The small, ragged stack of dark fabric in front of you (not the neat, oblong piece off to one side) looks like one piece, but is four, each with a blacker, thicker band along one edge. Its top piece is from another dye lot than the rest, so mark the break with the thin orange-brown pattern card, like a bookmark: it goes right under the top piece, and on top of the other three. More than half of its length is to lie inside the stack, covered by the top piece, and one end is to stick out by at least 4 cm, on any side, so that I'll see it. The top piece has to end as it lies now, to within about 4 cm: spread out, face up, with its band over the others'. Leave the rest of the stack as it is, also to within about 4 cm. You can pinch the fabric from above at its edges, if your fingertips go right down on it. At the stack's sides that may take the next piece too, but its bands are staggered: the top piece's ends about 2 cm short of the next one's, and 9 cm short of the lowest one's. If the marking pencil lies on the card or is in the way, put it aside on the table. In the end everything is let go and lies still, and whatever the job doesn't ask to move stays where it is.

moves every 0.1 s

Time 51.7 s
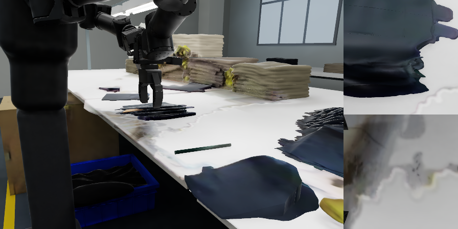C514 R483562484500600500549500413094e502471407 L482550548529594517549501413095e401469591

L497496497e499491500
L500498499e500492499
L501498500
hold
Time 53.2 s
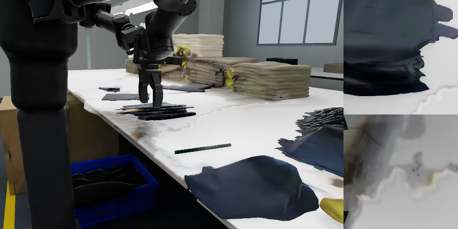C514 R483562484500600500549500413094e502471407 L481549547530594517549500413095e401467591

done
